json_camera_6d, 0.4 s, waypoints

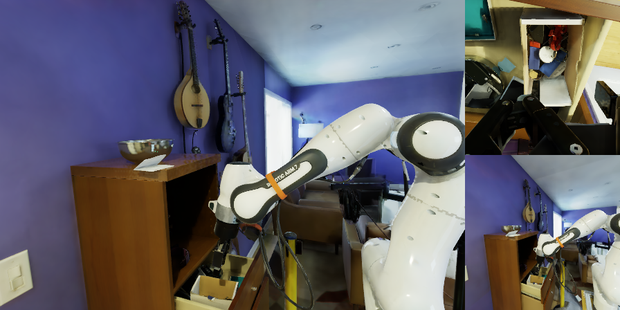R -43 359 746, -19 97 14, -19 10 -98, 60. Camera 715, -4 -99 -12
{"arm": {"position": [-0.043, 0.359, 0.746], "rotation": [0.963, 0.209, -0.168, -0.192, 0.100, -0.976], "gripper": 0.060}}

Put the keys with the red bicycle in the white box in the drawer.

{"arm": {"position": [-0.040, 0.349, 0.752], "rotation": [0.964, 0.185, -0.193, -0.219, 0.132, -0.967], "gripper": 0.060}}
